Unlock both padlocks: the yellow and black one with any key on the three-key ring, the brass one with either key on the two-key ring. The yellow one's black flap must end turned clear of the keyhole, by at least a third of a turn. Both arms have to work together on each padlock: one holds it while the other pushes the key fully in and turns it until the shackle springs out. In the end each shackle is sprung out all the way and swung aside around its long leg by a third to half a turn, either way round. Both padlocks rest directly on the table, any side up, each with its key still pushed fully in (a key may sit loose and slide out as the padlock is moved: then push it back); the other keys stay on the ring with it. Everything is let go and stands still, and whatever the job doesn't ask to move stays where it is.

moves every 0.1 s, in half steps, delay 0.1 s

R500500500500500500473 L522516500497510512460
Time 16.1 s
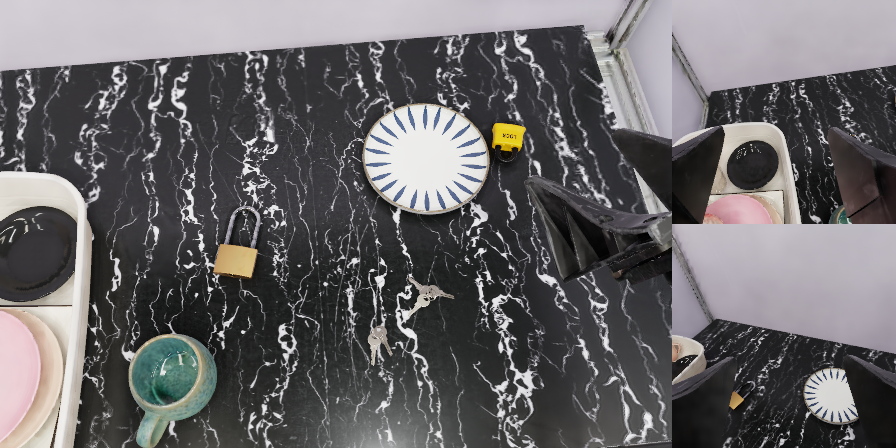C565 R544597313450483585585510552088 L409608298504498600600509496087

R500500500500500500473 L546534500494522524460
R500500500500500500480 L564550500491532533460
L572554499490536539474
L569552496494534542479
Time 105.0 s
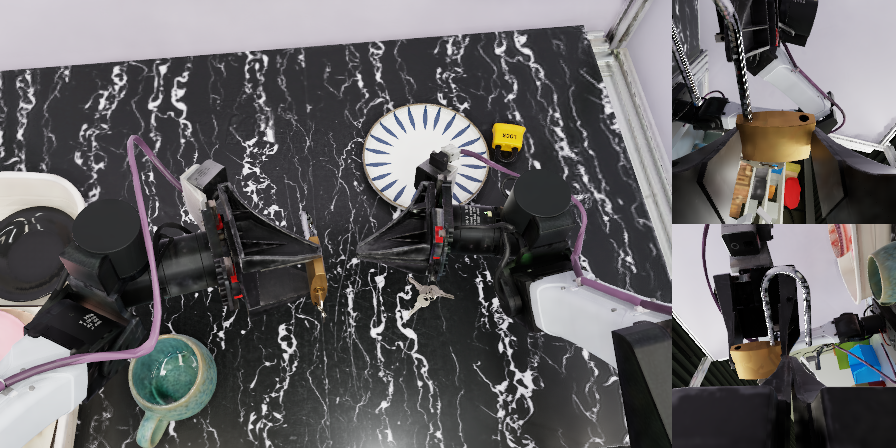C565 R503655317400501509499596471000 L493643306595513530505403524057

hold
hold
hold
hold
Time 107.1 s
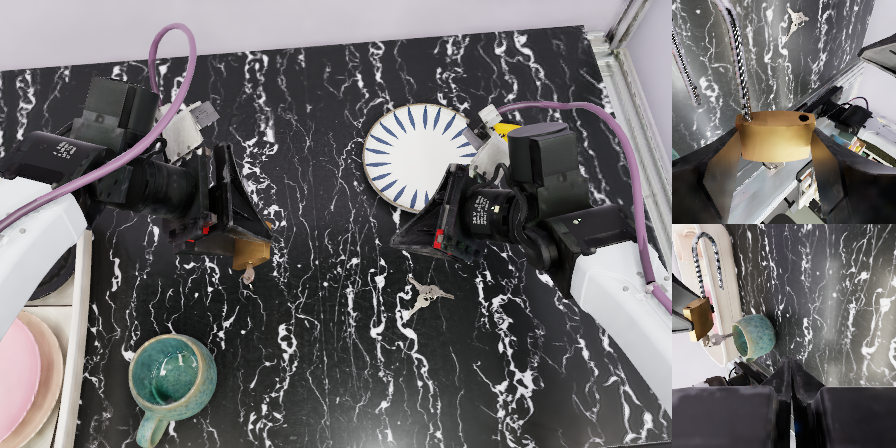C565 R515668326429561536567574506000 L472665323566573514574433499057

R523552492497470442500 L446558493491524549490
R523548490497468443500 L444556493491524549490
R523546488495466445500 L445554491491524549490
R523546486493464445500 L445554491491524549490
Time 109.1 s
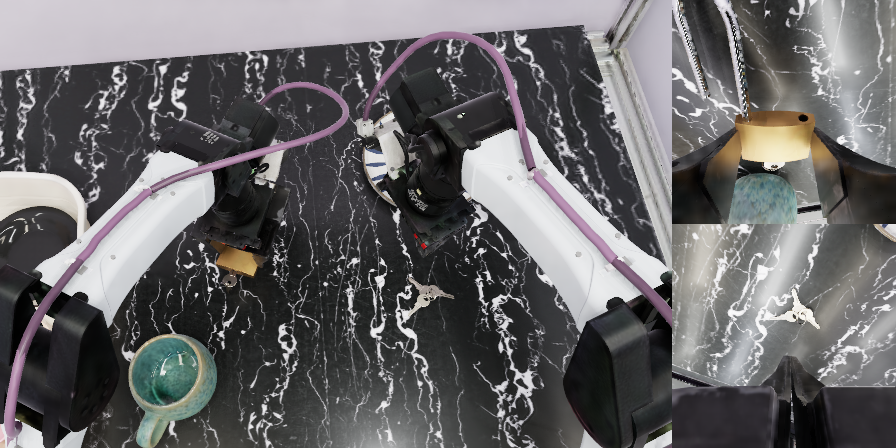C565 R523682328483598507583510555000 L465700333506599513595499469057

R500500496 L523534468501498506490
L515522471501498506490
L512508481506498505490
L510502483506500505490
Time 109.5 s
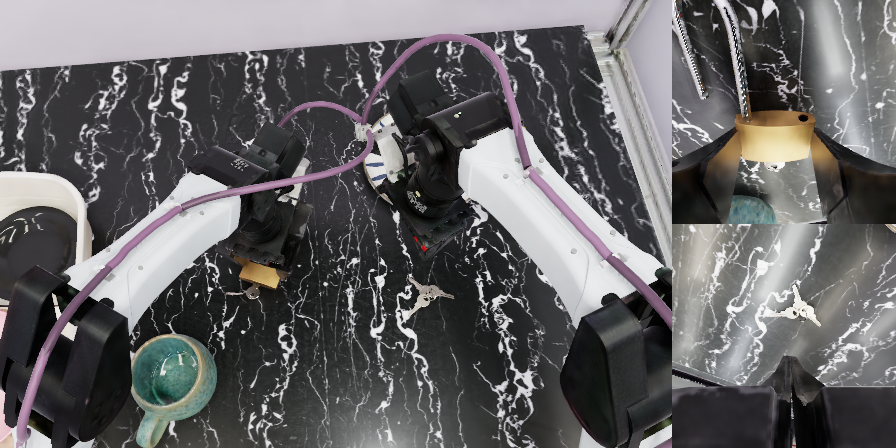C565 R524683327484599505582510556000 L471706331506598516595499469057

L504498480503500506490
L500498480501500506490
L496498480
L494500477499500506490
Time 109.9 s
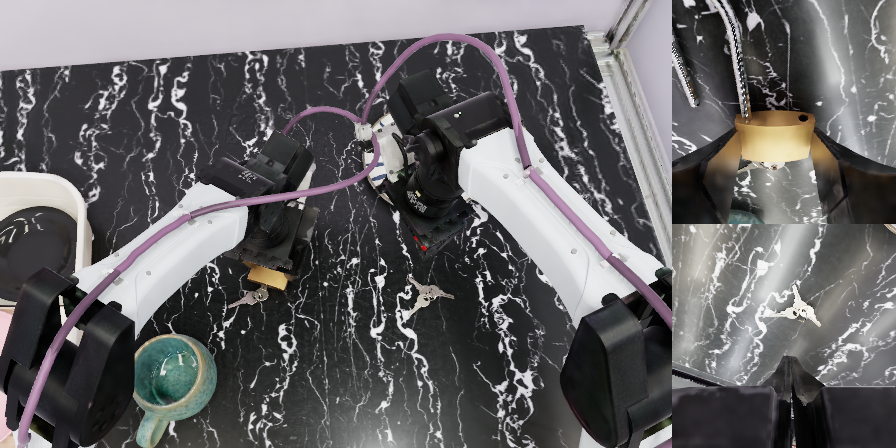C565 R524683327484599505582510556000 L473709331507598520595499470057

L492496477499502506490
L492500477497502506490
L492506477495502508490
L492506477495502508490
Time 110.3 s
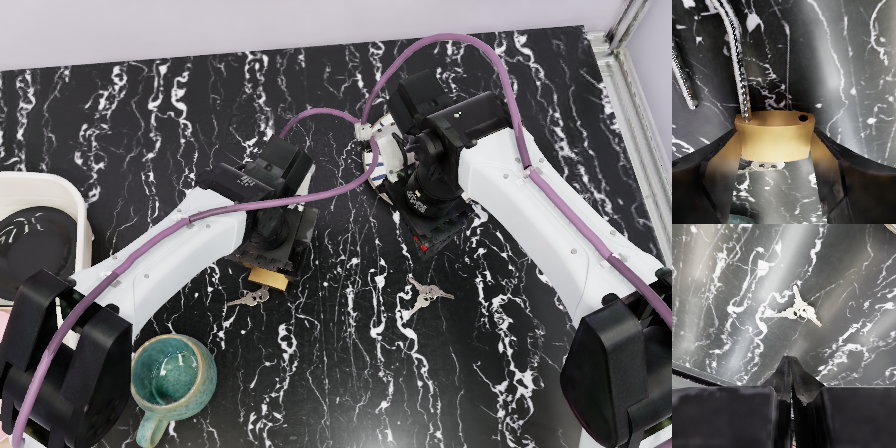C565 R524683327484599505582511556000 L473709331508597522595499470057

L492506477495502508490
L492506477495502508490
L492506477495502510490
L492506477493502509490
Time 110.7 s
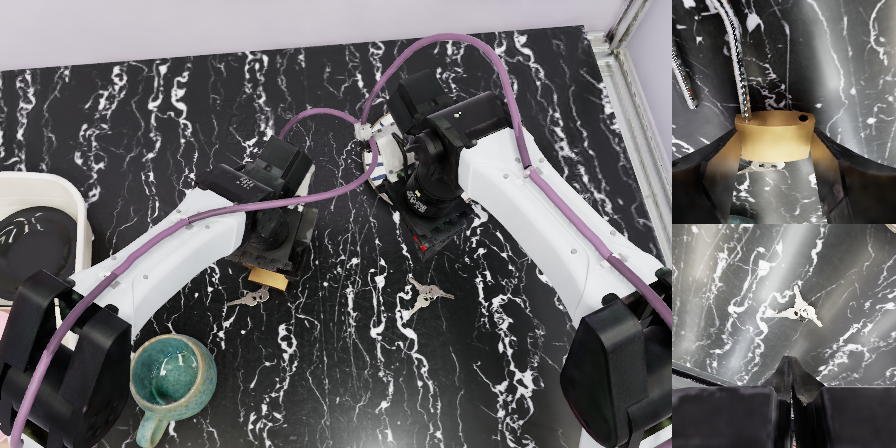C565 R524683327484599505582511556000 L473709331508597522595499470057

L492506477493502509490
L492506477493502507490
L492506479493502505490
L492506479491500505490
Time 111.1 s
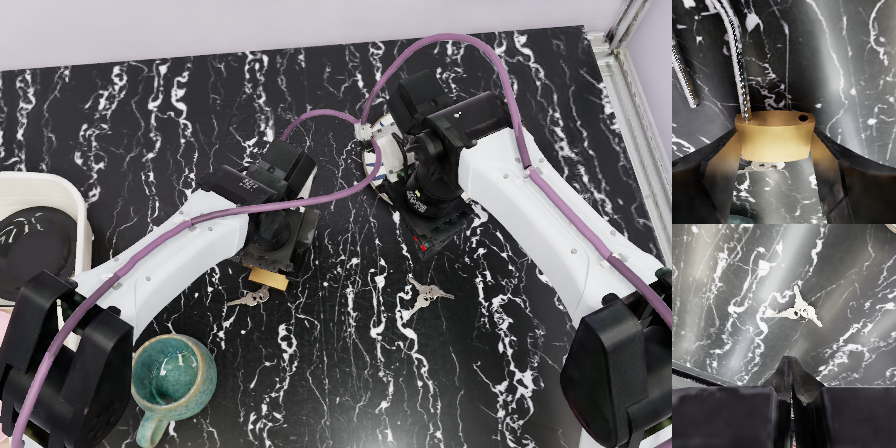C565 R524683327484599505582511556000 L473709331507597523595501470057

L492506481492500503490
L491504485494500503490
L493504489
L495504493
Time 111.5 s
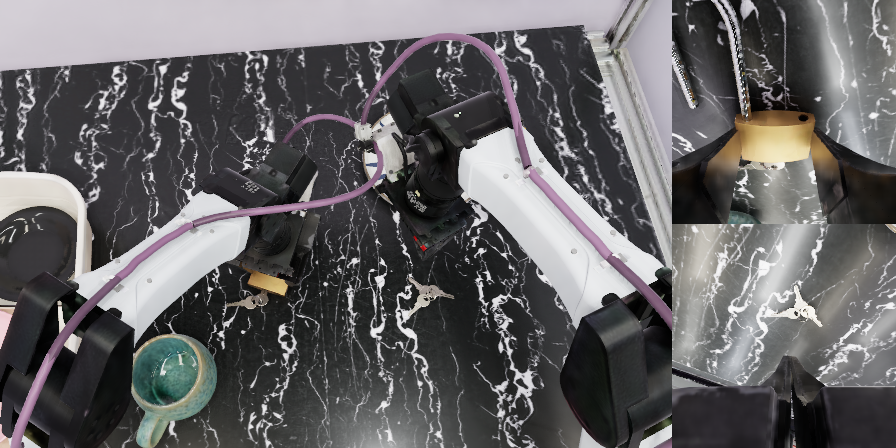C565 R524683327484599505582511556000 L473709329506597522595501469057

L495502493
L494502495
L496502496
L496502498
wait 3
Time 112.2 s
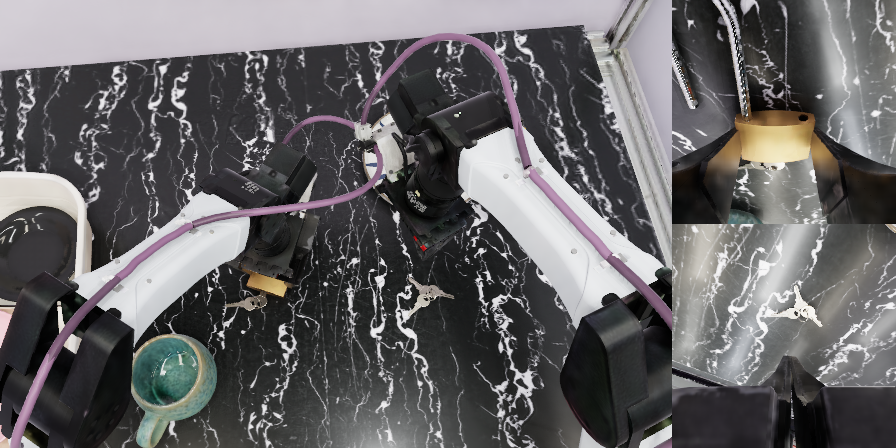C565 R524683327484599505582511556000 L473709329505598521595501469057

hold
L500500502500500500518
L500498502500500500518
L500484502500500500517
L503468506
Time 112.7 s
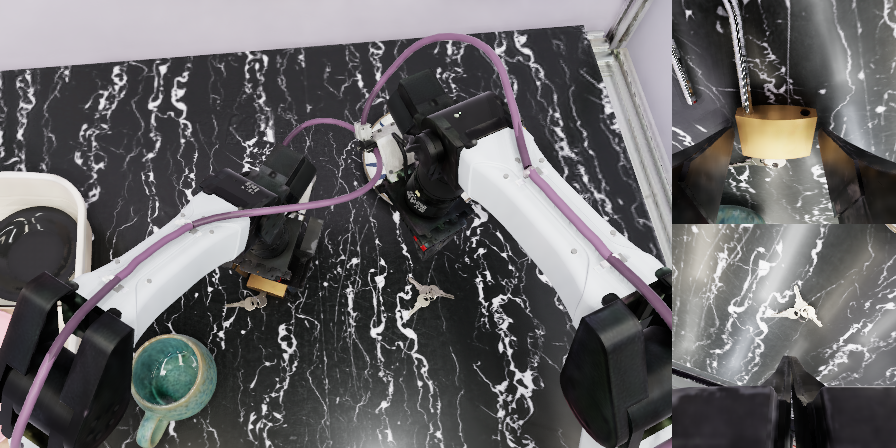C565 R524683327484599505582511556000 L472710327504598519595502469072

L505438511
L508408517506500497500
L512412521509484495514
L510430519507470495514
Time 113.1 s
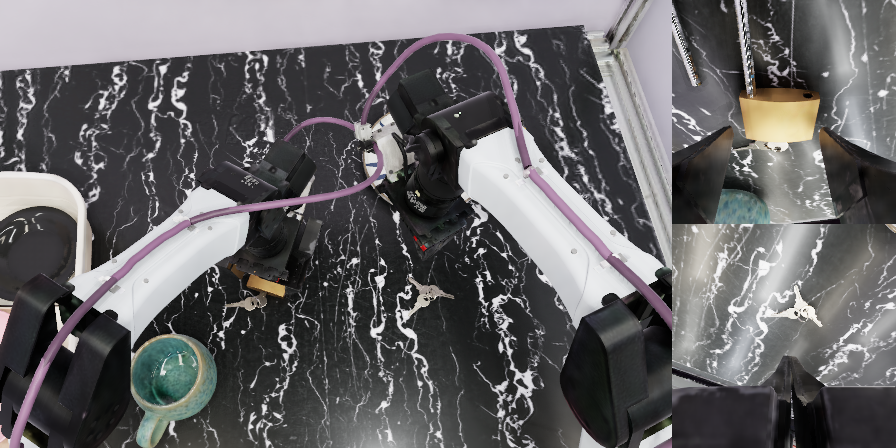C565 R524683327484599505582511556000 L471705326502599516595503470075

L503458508500456496510
L501474508498448500500
L501484510498444500500
L501490512496444502500
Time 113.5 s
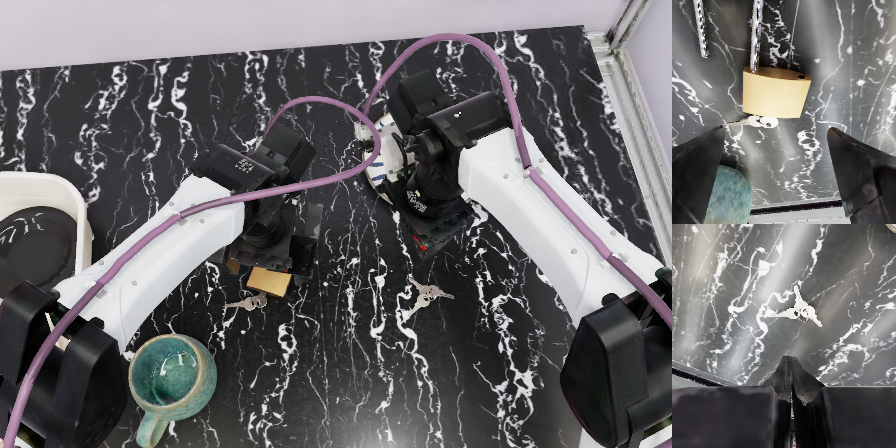C565 R524683327484599505582511556000 L472698325501599515599501486086

L497504510494442501500
L495512510492442503500
L493514509491440505500
L495510512493440505500
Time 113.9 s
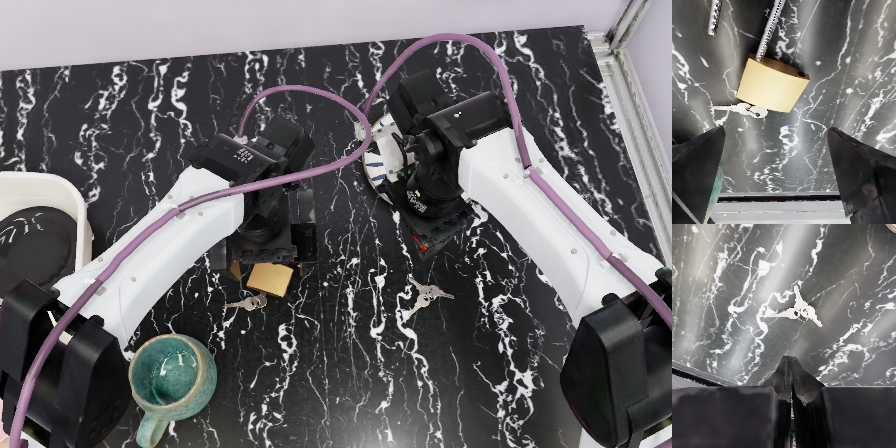C565 R524683327484599505582511556000 L473697325498599512599501510086

L495508512494440503500
L493508509494440503500
L493508509493440505500
L495510510492440503500
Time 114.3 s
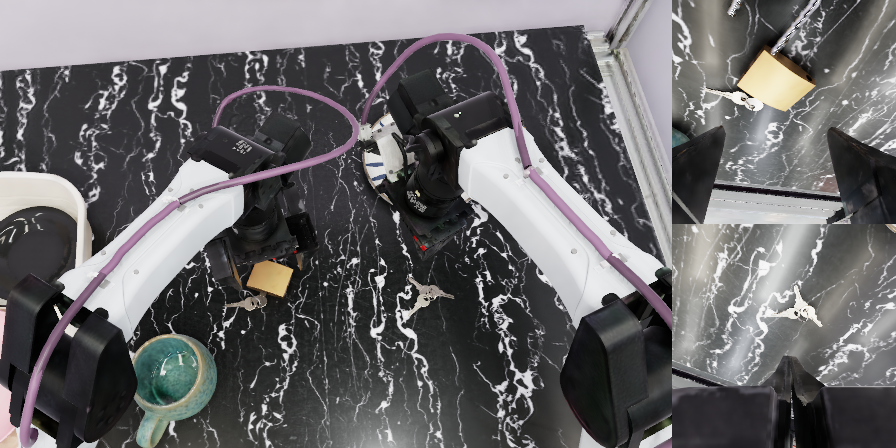C565 R524683327484599505582511556000 L472697324495600506593503536086

L497510508492440503500
L497510506492440503500
L497510506490440503500
L499510506490442501500
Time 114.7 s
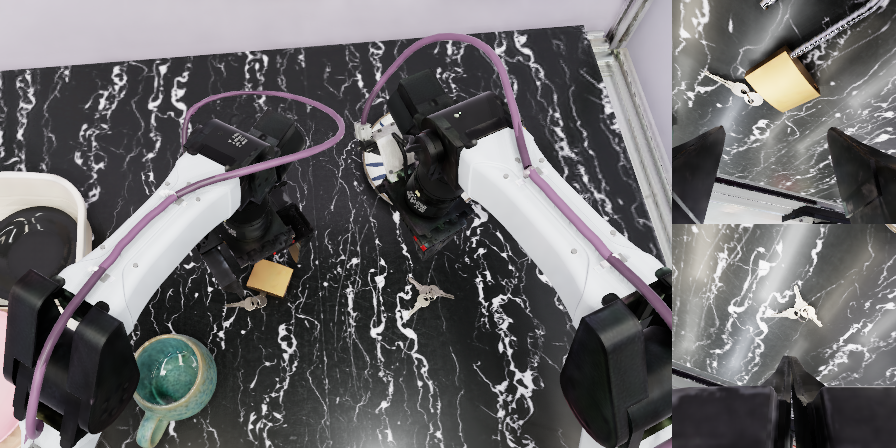C565 R524683327484599505582511556000 L471697324492600501581506559086

L502510504490442501500
L500510502488442501500
L502510502488440501500
L502510502488440501500
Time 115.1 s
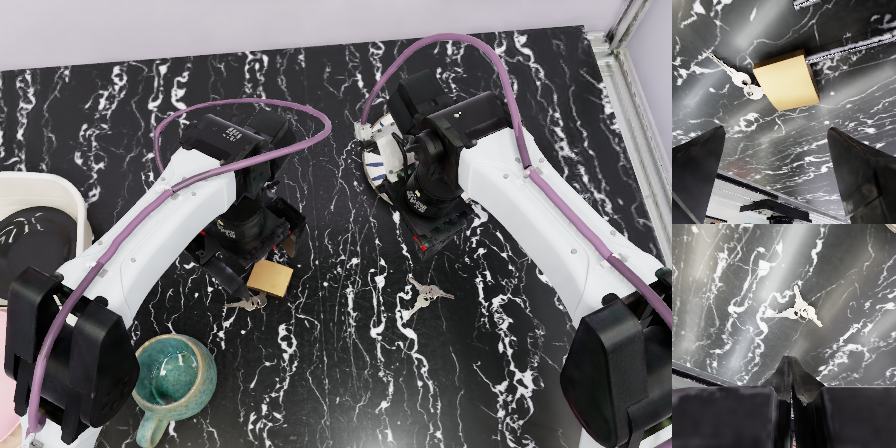C565 R524683327484599505582511556000 L471697323492599493560510579086

L500512502488440501500
L500512502488440501500
L500512502490456501500
L500512500492470501500
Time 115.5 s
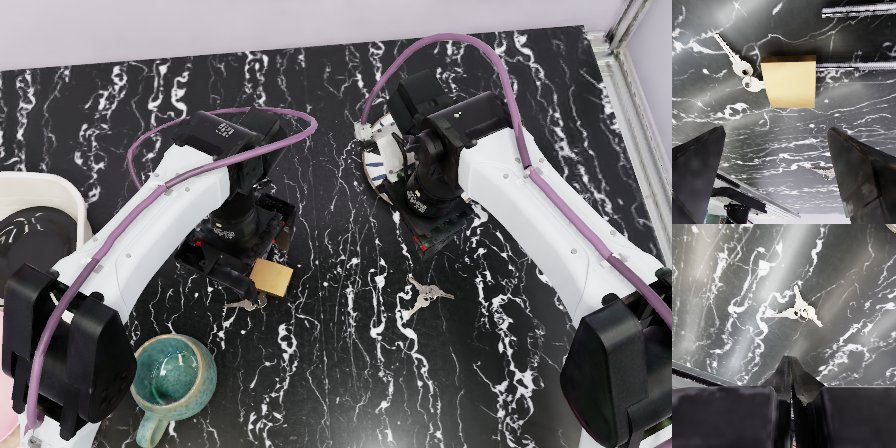C565 R524683327484599505582511556000 L471697323494599489541513590086

L500512500494484501500
L498514498494490501500
L498514498494494501500
L496514498494496501500
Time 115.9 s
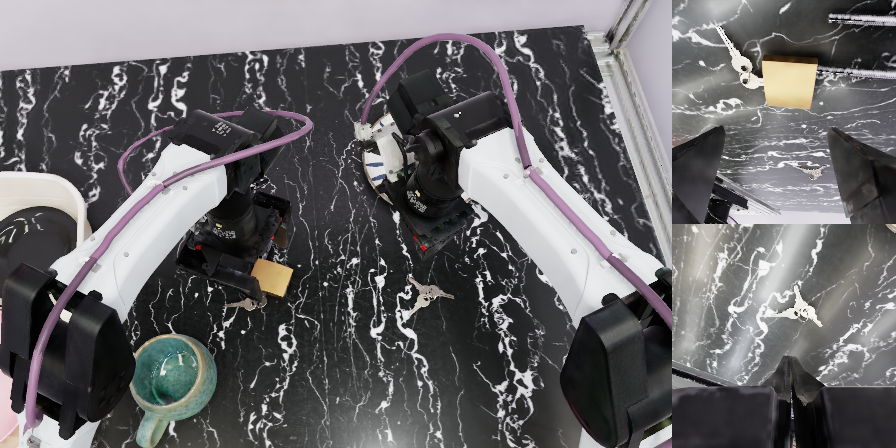C565 R524683327484599505582511556000 L472697324495599488533513593086

L496514498496498502500
L496512500
L498506500
hold
